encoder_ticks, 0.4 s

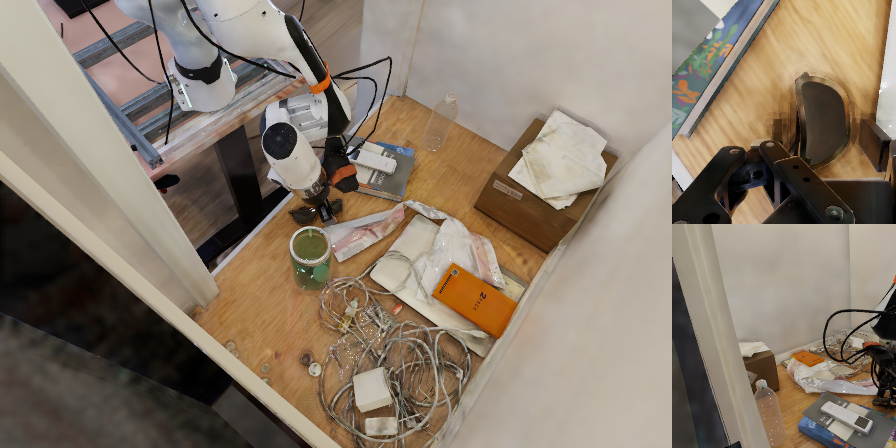R joints -18 27 16 -137 32 165 79, 501 11 13, 10 27 -96, 92 -39 -2, 59. Camera 917 -361 997, -34 32 -88, 67 74 2
1844,2350,2231,487,2418,3924,2944,59

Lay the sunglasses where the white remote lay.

1881,2150,2184,482,2338,3737,3068,59
